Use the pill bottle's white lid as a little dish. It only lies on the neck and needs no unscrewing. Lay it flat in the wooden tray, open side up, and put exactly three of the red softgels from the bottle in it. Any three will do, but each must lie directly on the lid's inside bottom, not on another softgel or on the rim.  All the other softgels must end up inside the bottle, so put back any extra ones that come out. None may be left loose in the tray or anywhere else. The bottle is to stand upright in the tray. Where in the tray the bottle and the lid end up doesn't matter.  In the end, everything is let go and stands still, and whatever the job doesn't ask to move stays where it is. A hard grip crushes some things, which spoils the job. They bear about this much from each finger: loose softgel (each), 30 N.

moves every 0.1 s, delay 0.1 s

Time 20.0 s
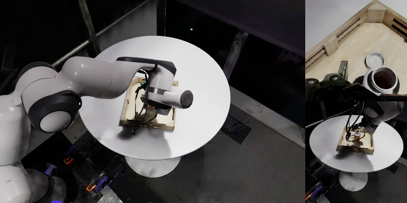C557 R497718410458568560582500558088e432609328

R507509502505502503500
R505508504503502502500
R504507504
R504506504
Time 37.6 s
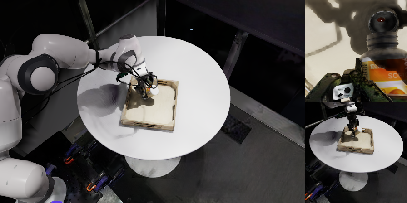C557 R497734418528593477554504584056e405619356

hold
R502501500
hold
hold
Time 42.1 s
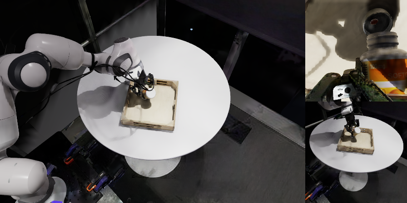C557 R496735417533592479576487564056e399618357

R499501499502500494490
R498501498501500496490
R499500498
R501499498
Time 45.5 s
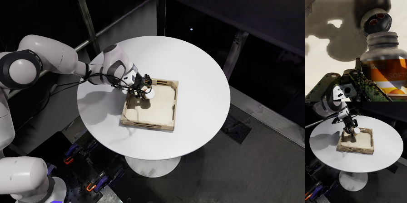C557 R496736417547588489566474570056e393616356

R501498501
hold
hold
hold
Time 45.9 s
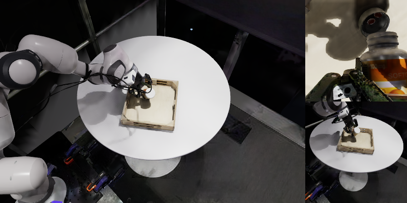C557 R496735417547587489566473570056e393616356

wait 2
R500500500502496498490
R500500500503493496490
R499500499502494496490
R498500497501497498490
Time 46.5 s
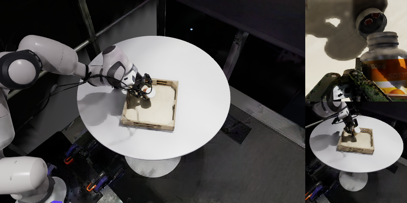C557 R497735418549587492563471572056e393616356

R497499498
R498498500
R499498501
hold
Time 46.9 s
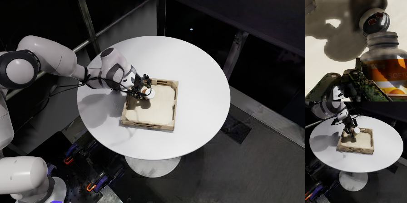C557 R496735417551586495560469573056e392615356

hold
hold
hold
hold
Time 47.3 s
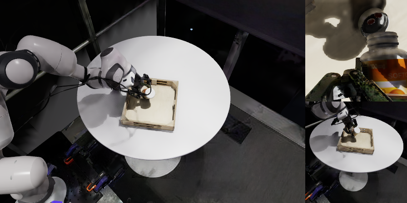C557 R496735417551586495560469574056e392615356

R501500500501497498490
R501500500502494495490
R501500500502494496490
R500501499501496497490
hold
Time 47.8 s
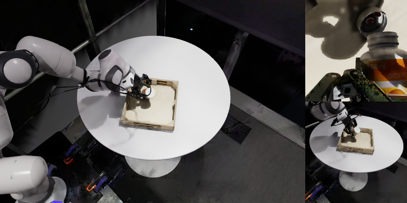C557 R496735417554584498556466575056e391615356

hold
R502500501
R502500501
hold
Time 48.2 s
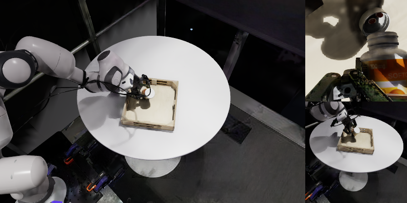C557 R496735417554584499555465576056e390615356

hold
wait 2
R501501501501497498490
R501501501503494495490
R501501501502495496490
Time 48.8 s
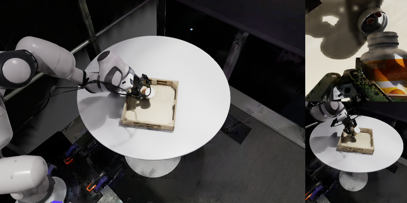C557 R496734418555584501553464577056e390615356

R500502499501497497490
R500502499
R502501501
R502501501
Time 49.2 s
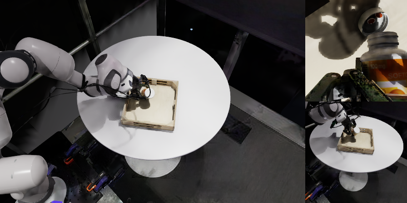C557 R495734417557582504550462578056e389615356

R503502501
R502502501
R502502501
R502501502
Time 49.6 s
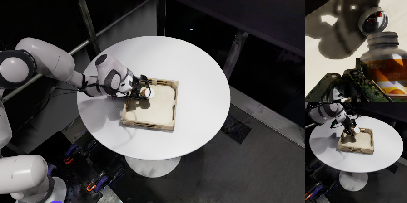C557 R496734417557582504549462578056e389615356

R501500502
R501500502
R501499502
R501499502
hold
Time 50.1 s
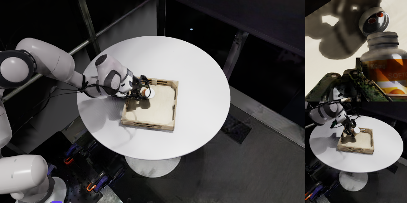C557 R496735417558582504549462578056e388616356

hold
hold
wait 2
R500500500502498498490
R501500501503495496490
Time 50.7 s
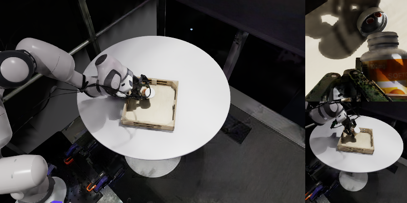C557 R496735418558581505548461578056e388616356

R500500500503495496490
R498502497501496497490
R496502496
R496500496
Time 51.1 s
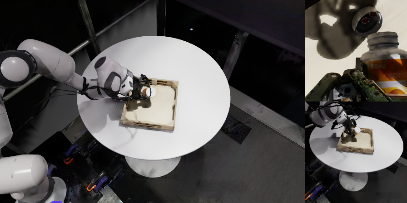C557 R497735419560579508544458579056e388617357

R496499496
R496499496
R496499496
R496500497
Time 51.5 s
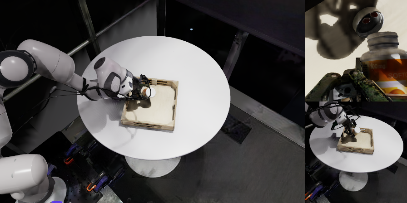C557 R497735419561579509543458579056e387618358

R497499498
R498499499
R499498500
R499498500
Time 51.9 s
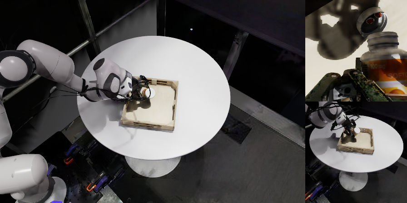C557 R497735418561579509543458580056e387618358

R499498500
R499498500
hold
hold
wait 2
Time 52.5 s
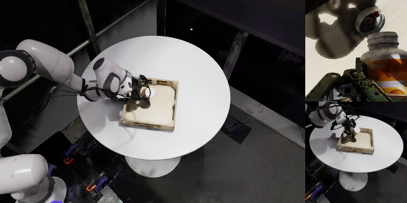C557 R496734418561579509543457580056e387617357

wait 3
R500501500501497499490
R500501500502494497490
R500501501502494497490
R501501499502496497490
R502500500501497498490
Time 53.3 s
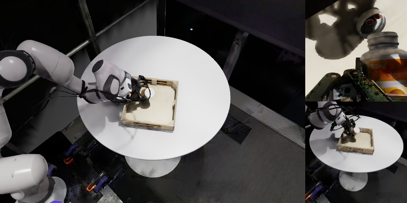C557 R496735418561578512540456580056e387617357

R503499501500498498490
R503499502
R503499502
R503499502
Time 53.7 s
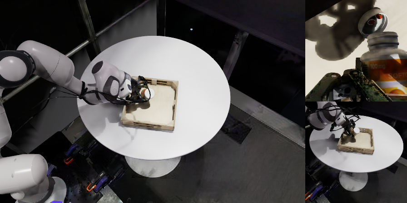C557 R496735418561578514539455580056e387617357

R503500501
R502501501
R502501500
R501502500
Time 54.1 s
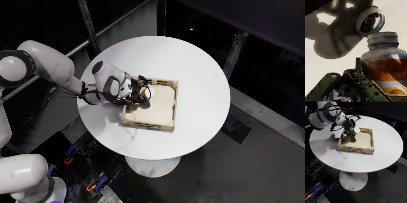C557 R496734418562577514538455580056e387617357

hold
hold
hold
hold
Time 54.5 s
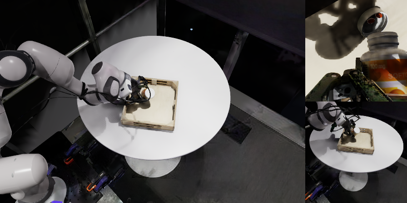C557 R496735418562577514537455581056e386618358

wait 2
R501499502502497498490
R501499502503494496490
R500500500502495496490
R499503497501497497490
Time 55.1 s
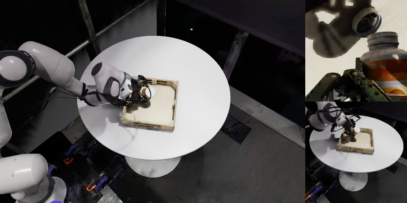C557 R497734419563575518534452581056e386618358

R498503496
R498502497
R498501497
R499500497
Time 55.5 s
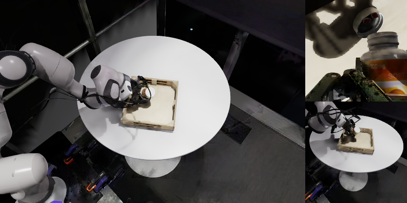C557 R497734419564574520531452582056e385620359

R499501497
R499501498
R498500498
R498500499
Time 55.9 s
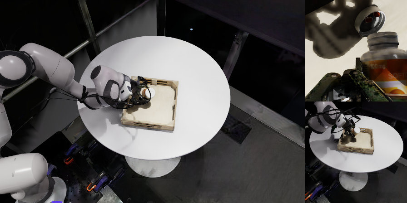C557 R497735418565574519531451582056e385620359

hold
hold
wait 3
R500499500497506504490
R499498499494513508490
